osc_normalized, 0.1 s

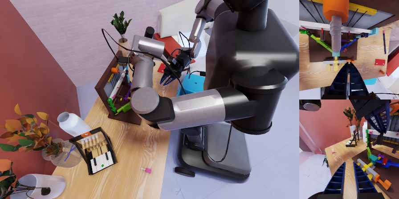R 258 -62 217, 45 87 -21, 85 -49 -21, 21. L 419 -46 260, 32 -27 -91, 3 -96 29, 5. Camera 220 458 796, 13 -55 -83, -97 -22 -1

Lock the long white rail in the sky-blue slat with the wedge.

[0.000, 0.000, 0.000, 0.000, 0.000, 0.000, 0.58, -0.018, 0.017, -0.016, 0.000, 0.050, 0.048, 1.00]
